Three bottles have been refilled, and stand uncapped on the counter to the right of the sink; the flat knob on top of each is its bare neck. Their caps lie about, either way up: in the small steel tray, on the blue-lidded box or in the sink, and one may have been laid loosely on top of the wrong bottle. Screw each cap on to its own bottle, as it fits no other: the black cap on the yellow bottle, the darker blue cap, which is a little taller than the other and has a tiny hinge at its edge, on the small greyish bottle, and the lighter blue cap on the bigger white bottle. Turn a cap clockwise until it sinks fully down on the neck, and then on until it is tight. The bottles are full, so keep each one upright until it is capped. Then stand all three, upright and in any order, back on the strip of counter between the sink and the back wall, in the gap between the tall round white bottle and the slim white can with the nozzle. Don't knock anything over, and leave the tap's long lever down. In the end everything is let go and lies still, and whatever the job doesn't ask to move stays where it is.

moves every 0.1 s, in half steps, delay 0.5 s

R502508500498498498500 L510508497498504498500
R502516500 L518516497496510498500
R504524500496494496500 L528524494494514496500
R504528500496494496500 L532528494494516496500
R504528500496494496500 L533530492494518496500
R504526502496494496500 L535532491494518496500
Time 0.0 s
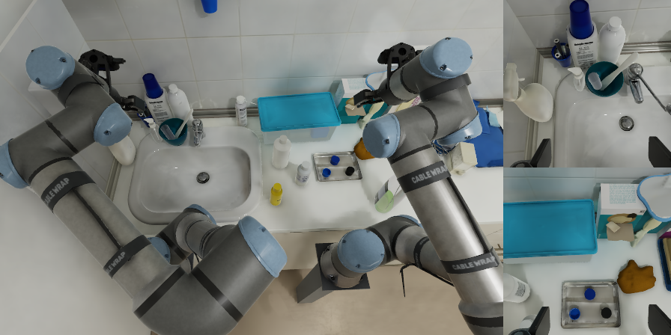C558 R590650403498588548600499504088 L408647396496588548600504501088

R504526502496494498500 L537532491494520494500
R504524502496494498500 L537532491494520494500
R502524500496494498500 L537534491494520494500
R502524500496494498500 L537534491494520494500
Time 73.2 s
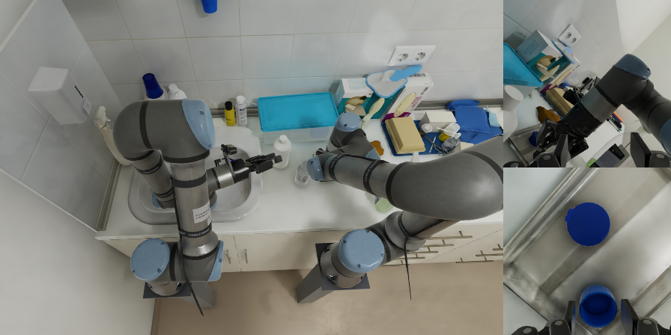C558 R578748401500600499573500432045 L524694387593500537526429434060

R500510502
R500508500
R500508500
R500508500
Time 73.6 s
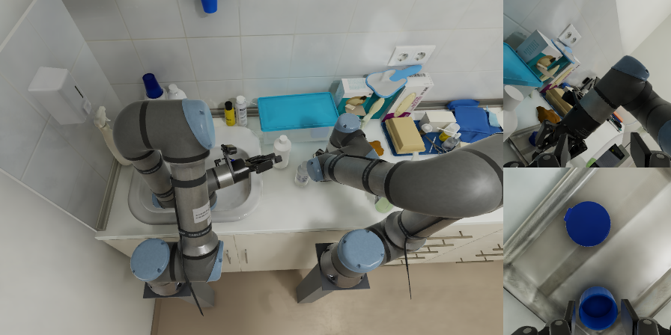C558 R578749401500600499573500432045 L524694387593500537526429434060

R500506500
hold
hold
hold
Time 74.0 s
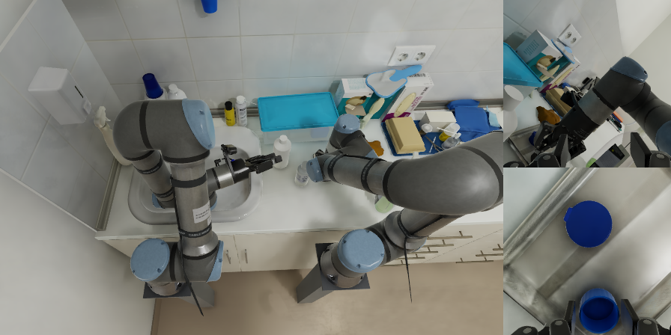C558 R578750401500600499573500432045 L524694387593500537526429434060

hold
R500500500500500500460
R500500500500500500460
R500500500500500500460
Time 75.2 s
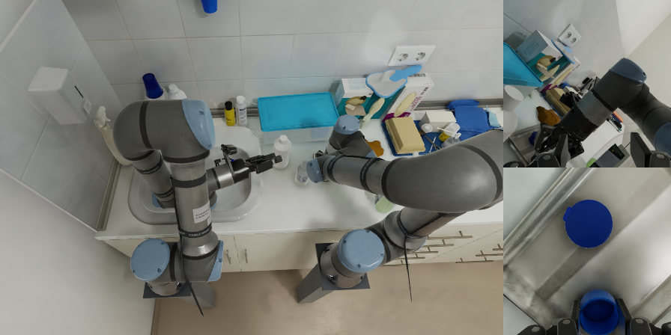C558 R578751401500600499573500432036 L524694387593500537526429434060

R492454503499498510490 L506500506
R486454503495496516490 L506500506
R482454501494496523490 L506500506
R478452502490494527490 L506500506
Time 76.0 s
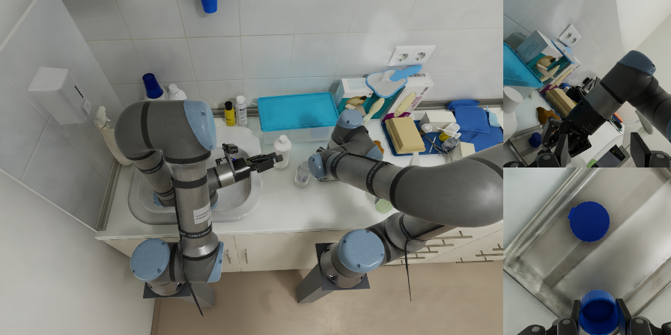C558 R577743401496600498574502432036 L525694388593500537526429434060

R478466502492494527490 L506500506
R476464502490494529490 L509500507
R476464502490494531490 L509500507
R474460502488492535490 L509500507
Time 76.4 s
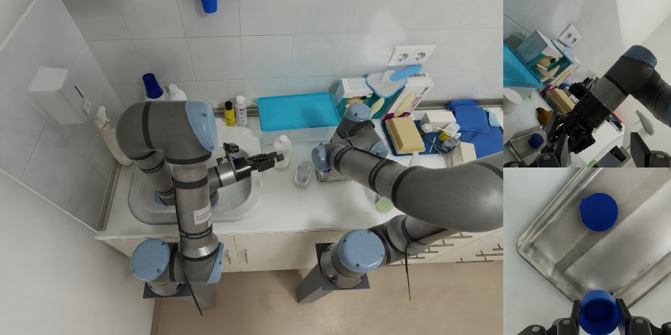C558 R575738400486599494575507434036 L526694388593500537526429434060

R478466502492494529490 L506502506
R478466502492494531490 L509502507
R476464502492494531490 L509502507
R474460502490494535490 L509502507
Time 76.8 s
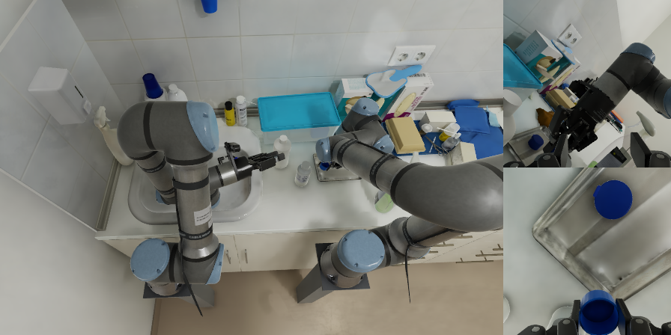C558 R572734400474596489575513436035 L527694389593500537526429434060

R478466504492494529490 L506502506
R476464504492494531490 L509502507
R476464504492494531490 L509502507
R474460502492494535490 L509502507
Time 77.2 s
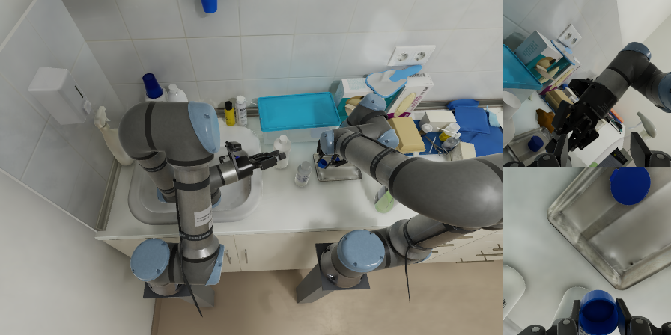C558 R569731400462591484575520437035 L528694390593500537526430434060

R478466502494496528490 L509502507
R476464502492496531490 L509502507
R476462502492496533490 L509500507
R474460502492494535490 L509500507
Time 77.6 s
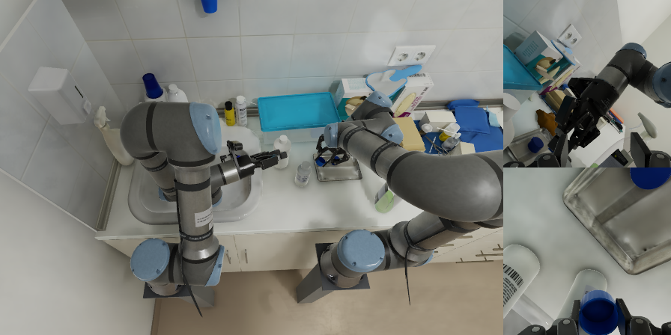C558 R566726400451585480573528438035 L529694391593500537526430434060

R478466504494496528490 L506500506
R478464504494496530490 L506502506
R476462504494496532490 L509502507
R474460502492494535490 L509502507
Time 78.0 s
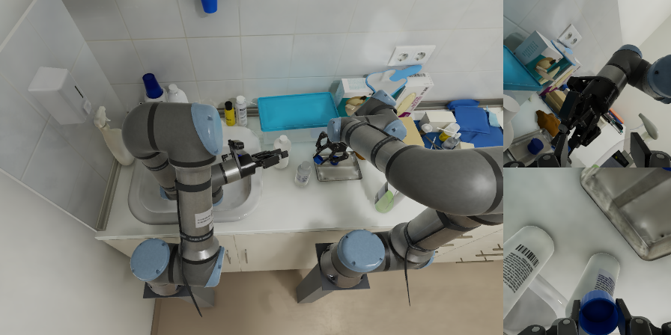C558 R563722400441577476571535438035 L530694392593500537526430434060

R478466504494496530490 L509502507
R478464504494496530490 L509502507
R478462504494496532490 L509502507
R476460502495496536490 L509502507
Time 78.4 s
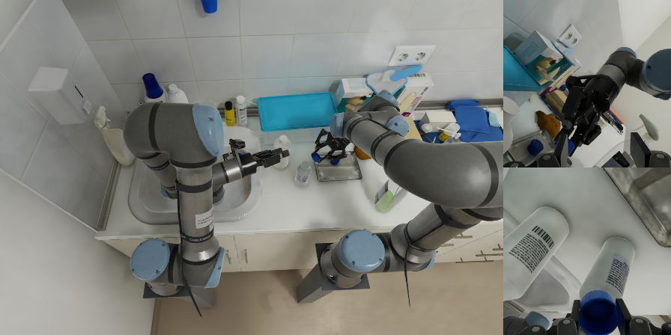C558 R560718400432568473567542439035 L531694392593500537526430434060

R480466501494498530490 L506502506
R478464502494498530490 L509502507
R476462504494498532490 L509502507
R476460504494498534490 L509502507
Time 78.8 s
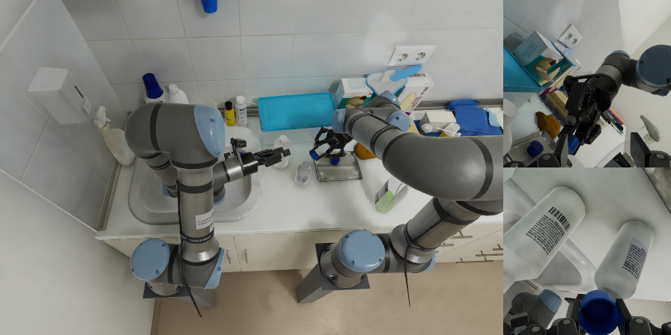C558 R557714400424558469562549439035 L532694393593500537526430434060

R480466503496498530490 L506502506
R480466503496498530490 L506502506
R480468503496498528490 L506502506
R480468503496498528490 L507502508
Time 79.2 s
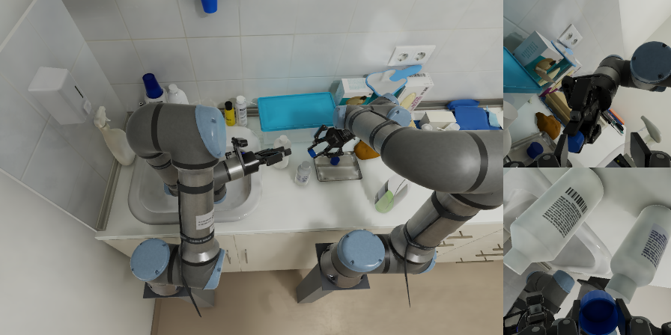C558 R554710400418546467556555438035 L533694394593500537526430434060

R480468503496498526490 L507502508
R484472503496500524490 L506502506
R484474503496500522490 L506502506
R486476503497500520490 L506502504
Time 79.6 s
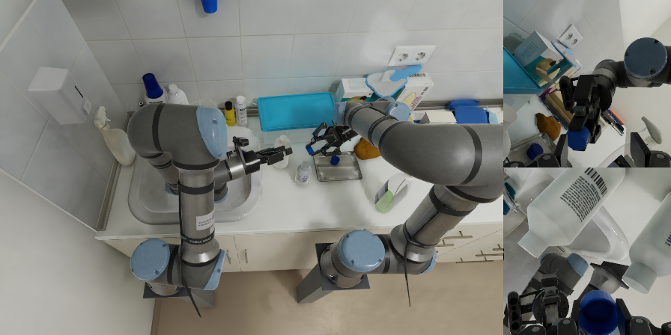C558 R552706400413534465549561438035 L533694395593500537526430434060

R486478503497500518490 L506502504
R488478503497500518490 L504502504
R488480503497500516490 L504502504
R490482503499500514490 L504502504
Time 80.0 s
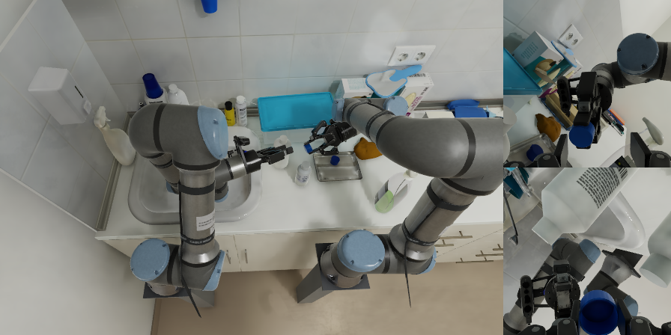C558 R549702400410523464542565437035 L534694395593500537526430434060

R490484503499500514490 L502502504
R492486503499500512490 L502502504
R492486501499500512490 L502502502
R494488500499500508490
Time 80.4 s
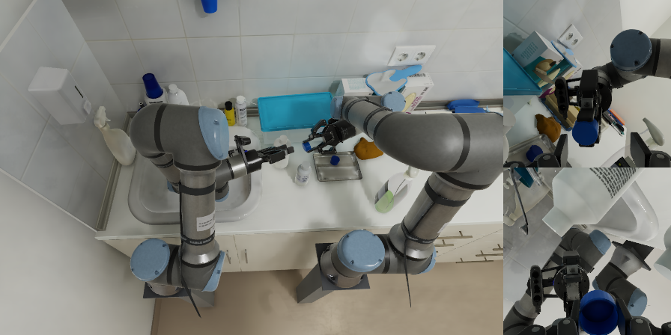C558 R548700400408516464537567436035 L535694396593500537526430434060

R494490502499500508490 L502502502
R494490502498500506490 L502500502
R494492502500500506490 L502500502
R494492502500500506490 L502500502
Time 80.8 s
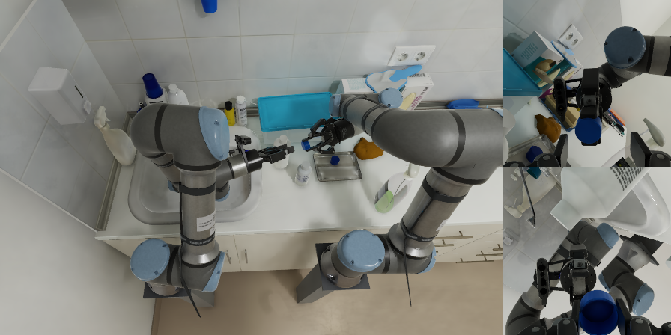C558 R547698400408510463533568435035 L535694396593500537526430434060

R496492502501500508490 L502500502
R496492502499500508490 L502500502
R496490502499500508490 L502500502
R496490502498500506490 L502500502
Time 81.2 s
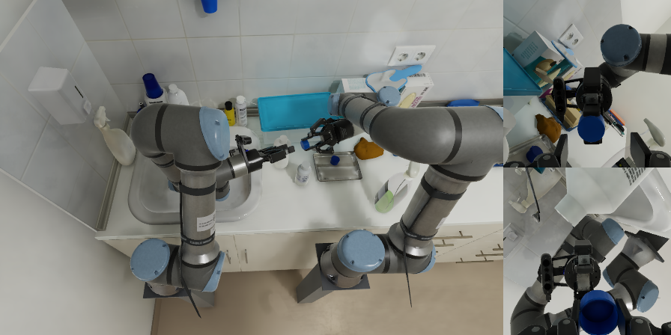C558 R546697400407507463531569435035 L535694396593500537526429434060

R494490502498500506490 L502500502
R494490500500500506490 L504500502
R494492500500500506490 L504500502
R496492500
